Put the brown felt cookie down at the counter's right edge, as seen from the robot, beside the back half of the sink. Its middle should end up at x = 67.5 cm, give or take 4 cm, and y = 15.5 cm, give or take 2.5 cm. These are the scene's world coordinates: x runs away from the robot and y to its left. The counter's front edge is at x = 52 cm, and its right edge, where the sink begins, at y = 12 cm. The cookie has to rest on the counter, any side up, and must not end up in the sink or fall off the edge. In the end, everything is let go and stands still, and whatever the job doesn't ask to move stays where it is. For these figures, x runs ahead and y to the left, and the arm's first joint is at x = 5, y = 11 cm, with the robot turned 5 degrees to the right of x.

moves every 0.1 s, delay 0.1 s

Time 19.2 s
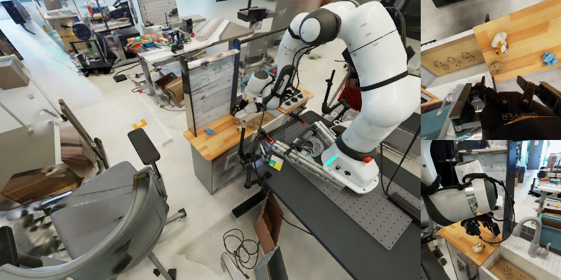C549 R547697476483596524407492465089e599546420

R510483483
R506492490
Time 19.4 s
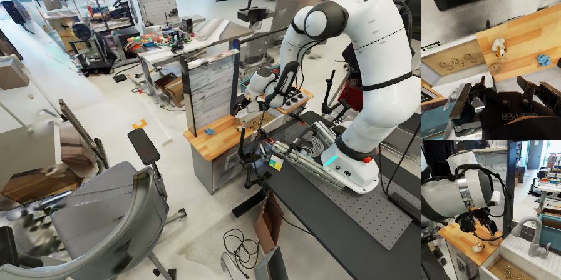C549 R549693473483596524407492465089e599541417

R503496495
R502497497
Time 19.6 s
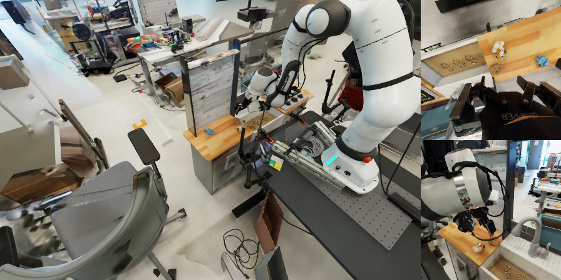C549 R550692471484596523407492465089e600540416

R500497498
R500497498
